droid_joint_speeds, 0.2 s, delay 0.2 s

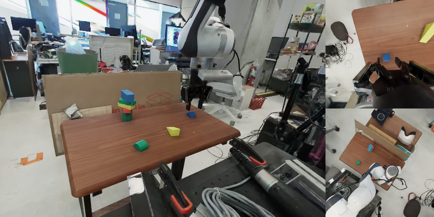R joints -9 41 -6 -106 5 147 -13, 612 -166 45, -1 -1 -100, 8 100 -1, 60. Camera 114 315 319, 77 -50 -40, -50 -86 9

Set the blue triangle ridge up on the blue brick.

[0.01, 0.00, -0.01, 0.01, 0.01, -0.01, -0.01, 0.32]
